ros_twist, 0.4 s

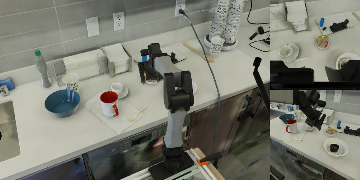R 392 -104 113, 62 -13 -77, -20 -98 0, 74. Camera -475 401 921, 68 -33 -65, -44 -90 -1

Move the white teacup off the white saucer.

twist: {linear: {x: 0.047, y: 0.106, z: 0.003}, angular: {x: 0.01, y: 0.00, z: 0.22}}
gripper: {position: 0.074}
